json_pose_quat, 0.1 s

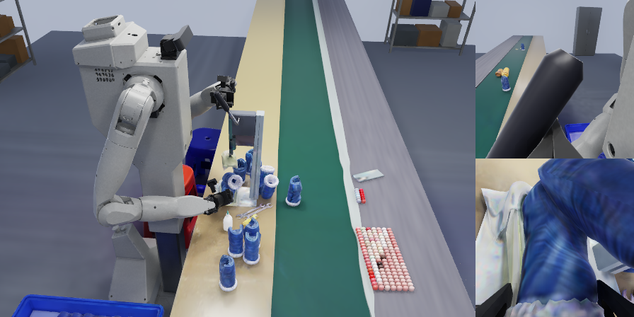R 291 47 62, 26 87 -42, 88 -4 47, 72. L 267 30 564, -11 -99 0, -99 11 3, 0. Camera 513 -1538 1381, -8 82 -56, 99 10 0
{"right": {"position": [0.291, 0.047, 0.062], "rotation": [0.192, -0.515, -0.666, -0.504], "gripper": 0.072}, "left": {"position": [0.267, 0.030, 0.564], "rotation": [0.533, 0.481, -0.521, 0.462], "gripper": 0.000}}

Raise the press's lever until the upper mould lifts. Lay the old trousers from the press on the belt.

{"right": {"rotation": [0.192, -0.515, -0.666, -0.505], "gripper": 0.031}, "left": {"position": [0.314, 0.031, 0.584], "rotation": [0.516, 0.486, -0.517, 0.480]}}
